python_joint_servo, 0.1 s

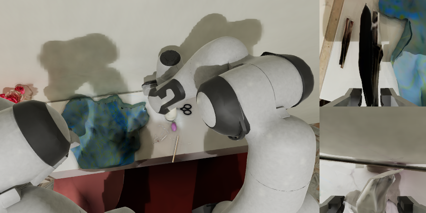R joints 10 29 4 -127 -12 164 64, 549 -55 55, 14 1 -99, 11 -99 0, 61. L joints 17 12 11 -158 -13 170 71, 327 405 53, 0 0 -100, 26 -97 0, 22. Camera 27 43 947, 45 -6 -89, -14 -99 0
right.servo_j([0.179, 0.513, 0.075, -2.218, -0.205, 2.862, 1.110])
right.gripper.move(0.061)
left.servo_j([0.294, 0.216, 0.185, -2.757, -0.232, 2.963, 1.231])
left.gripper.move(0.022)

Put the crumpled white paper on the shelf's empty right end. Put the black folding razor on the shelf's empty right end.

right.servo_j([0.159, 0.446, 0.093, -2.242, -0.188, 2.818, 1.090])
right.gripper.move(0.057)
left.gripper.move(0.018)
